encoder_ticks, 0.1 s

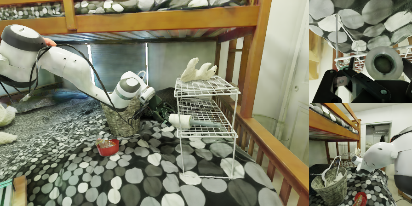R joints 65 67 -63 -97 7 145 90, 735 48 179, 38 -67 -63, 90 43 8, 88. Camera 219 -481 510, 57 77 -30, 80 -60 -1
2792,2808,1331,943,2127,3701,3069,88

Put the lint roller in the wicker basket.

2790,2828,1324,956,2122,3693,3075,89
